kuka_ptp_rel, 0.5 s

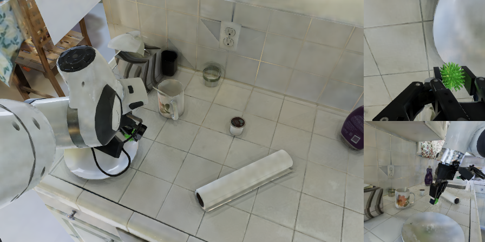R joints 6 2 7 -130 -11 147 29, 574 126 97, 26 -3 -96, 11 99 0, 33. Camera 160 -187 760, 59 23 -77, 36 -93 0

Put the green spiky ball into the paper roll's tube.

PTP_REL {A1 -6.78, A2 -3.18, A3 -7.82, A4 -3.37, A5 -0.90, A6 2.42, A7 -2.95}
GRIP(0.4)
